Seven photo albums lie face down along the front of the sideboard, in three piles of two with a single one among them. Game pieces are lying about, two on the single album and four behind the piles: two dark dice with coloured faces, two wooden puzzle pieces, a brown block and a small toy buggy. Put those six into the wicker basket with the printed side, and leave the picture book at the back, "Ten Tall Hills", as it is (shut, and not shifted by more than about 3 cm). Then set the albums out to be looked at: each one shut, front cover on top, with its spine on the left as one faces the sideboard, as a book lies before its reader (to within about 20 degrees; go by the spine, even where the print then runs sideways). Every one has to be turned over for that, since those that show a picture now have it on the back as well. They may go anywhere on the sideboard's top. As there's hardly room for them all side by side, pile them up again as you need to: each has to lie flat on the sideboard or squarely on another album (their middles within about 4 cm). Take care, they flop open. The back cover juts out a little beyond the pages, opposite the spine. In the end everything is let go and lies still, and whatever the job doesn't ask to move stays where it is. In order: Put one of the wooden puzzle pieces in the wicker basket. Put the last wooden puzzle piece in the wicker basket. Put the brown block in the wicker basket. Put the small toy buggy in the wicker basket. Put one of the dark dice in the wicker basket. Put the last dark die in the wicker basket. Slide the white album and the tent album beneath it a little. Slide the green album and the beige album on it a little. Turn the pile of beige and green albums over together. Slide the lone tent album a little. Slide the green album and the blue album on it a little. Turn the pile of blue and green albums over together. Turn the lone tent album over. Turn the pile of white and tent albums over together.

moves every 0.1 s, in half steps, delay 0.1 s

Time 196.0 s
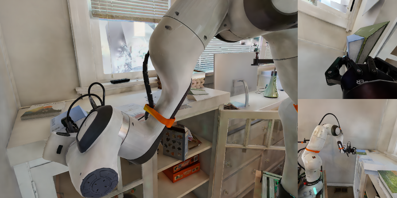C516 R429564388447506585529595511052e554482347

R503494507502502501460
R506496506502502501460
R504498505500502500460
R505498503501500498460
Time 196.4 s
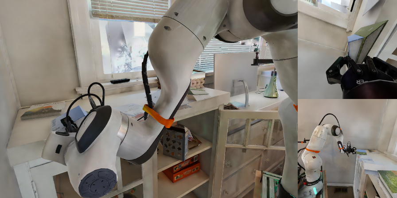C516 R429564388448506585528595511047e554482347

R504498500
R504498500
R504498500
R504500500
R503484502
R502470504
R500444507506498483490
R497420508516496467490
R494398510534492434490
